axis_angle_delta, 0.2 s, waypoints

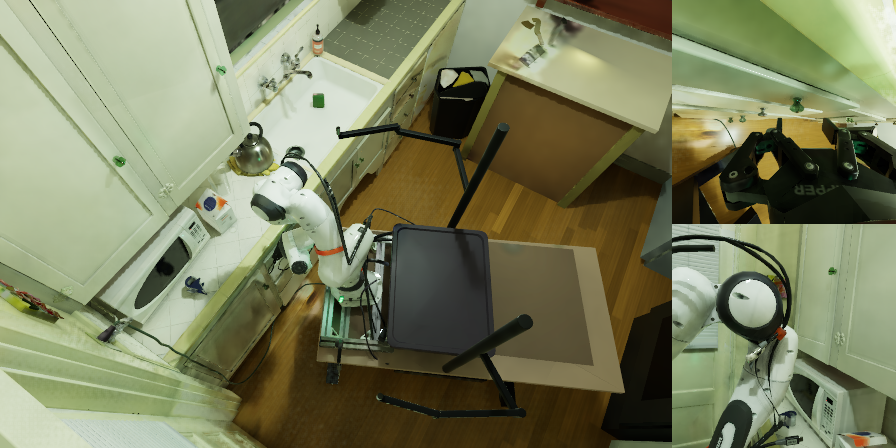R 251 -253 -95, 20 -69 -69, -35 -71 61, 64. Camera -25 549 1644, 5 -46 -89, -99 -11 0

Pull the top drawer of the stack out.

position: 0.4 -2.0 -2.1; rotation: 0.10 0.31 -0.95 0.2; gripper: 6.4
